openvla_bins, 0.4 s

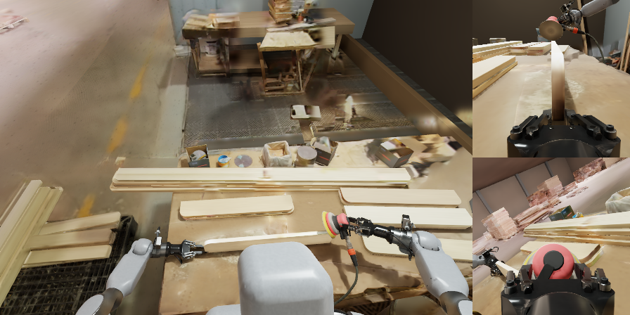R 472 283 1080, -87 -17 47, 49 -22 84, 62. L -145 449 1183, 98 8 18, 7 71 -71, 19. Camera 1164, -2 -71 -71

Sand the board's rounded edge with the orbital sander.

123 136 136 128 128 128 64 128 128 128 128 128 128 0
